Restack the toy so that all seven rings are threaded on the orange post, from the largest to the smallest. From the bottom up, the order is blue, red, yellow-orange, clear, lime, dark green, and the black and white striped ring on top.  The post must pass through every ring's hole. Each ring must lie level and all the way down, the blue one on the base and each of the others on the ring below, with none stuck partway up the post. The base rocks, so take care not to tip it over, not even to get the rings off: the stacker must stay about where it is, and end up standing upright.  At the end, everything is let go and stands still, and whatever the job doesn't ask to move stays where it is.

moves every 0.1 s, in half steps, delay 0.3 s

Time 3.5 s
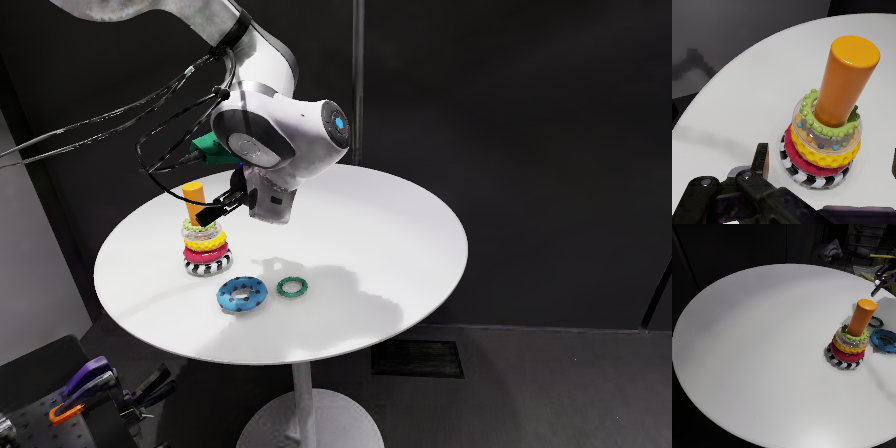C530 R438592419432560542549495587088e411476333

R492506523494514506500
R491504518495512507500
R493502514496510505500
R497502509497508503500
R498500506497506503500
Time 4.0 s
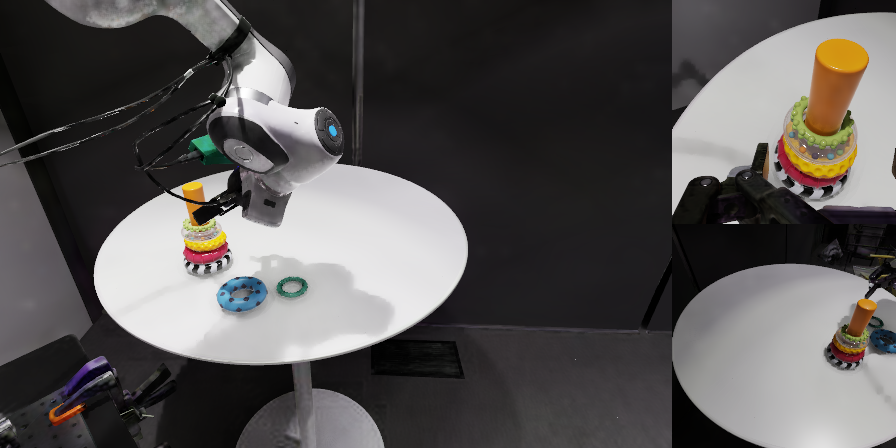C530 R437593422432558545554498584088e411477334

R498498506497506503500
R498498506497506503500
R499498504
hold
hold
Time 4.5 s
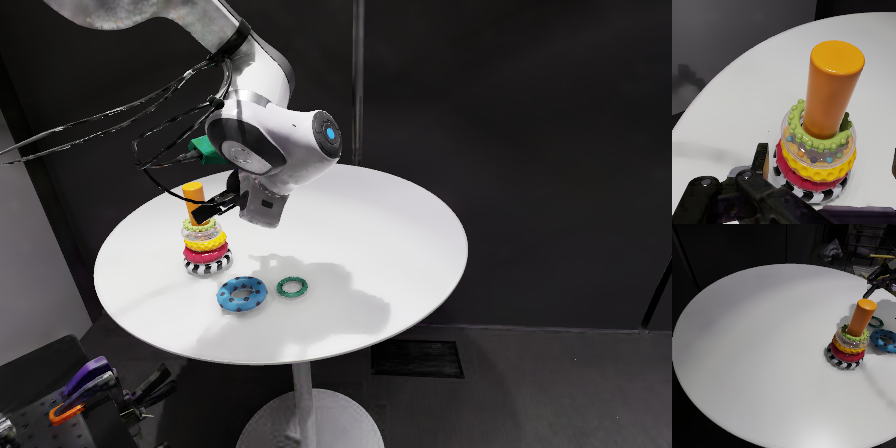C530 R436593423432558546556499583088e411477335

hold
hold
R477510517
R456522533
R454524533
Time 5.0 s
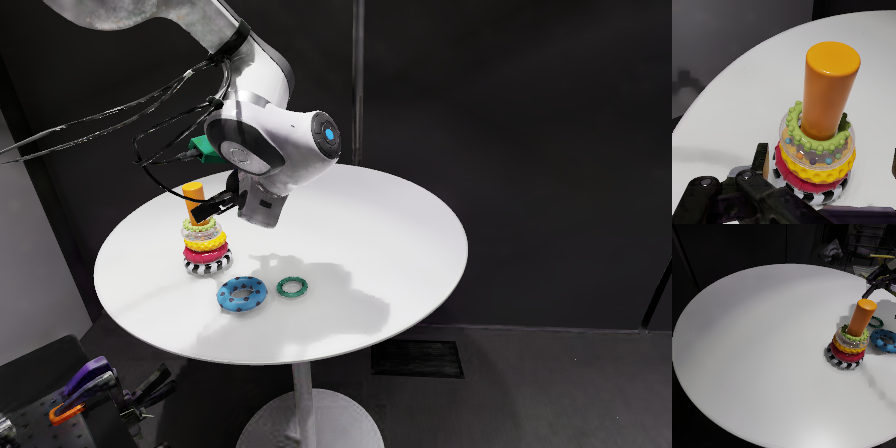C530 R436593423433558546557501582088e411477335

R446534538
R445540542
R454556541
R463570538
R481572523
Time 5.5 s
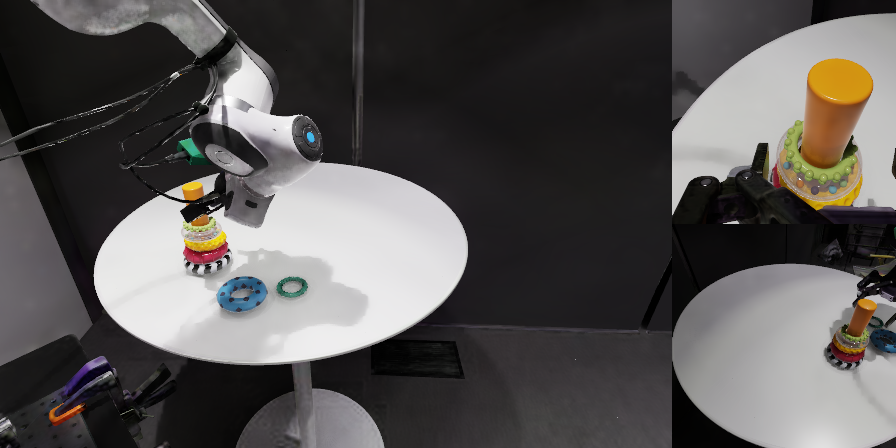C530 R427597430433558546557501582088e410478338

R498570512504496499500
R509554503507496498500
R514538503507496498500
R514522503507496498500
R514512503507496498500
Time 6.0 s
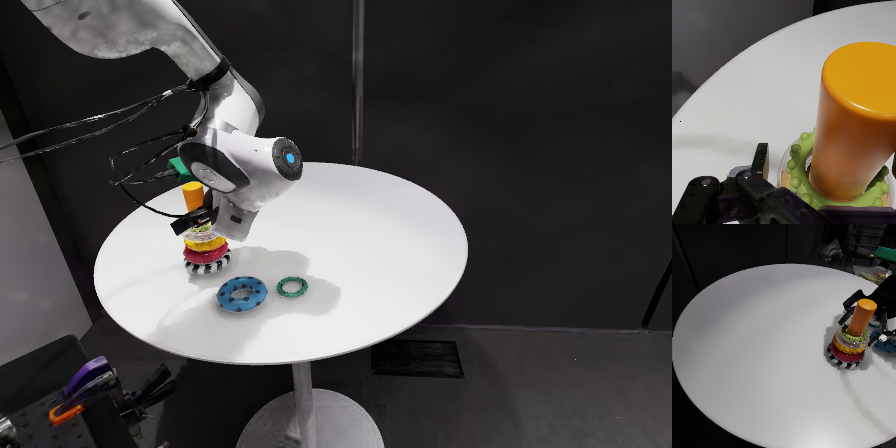C530 R421608433433558546558503581088e411481343

R514506503507496498500
R512504502505496498500
R512504502505496498500
R511504504505496498500
R512504502505496498500
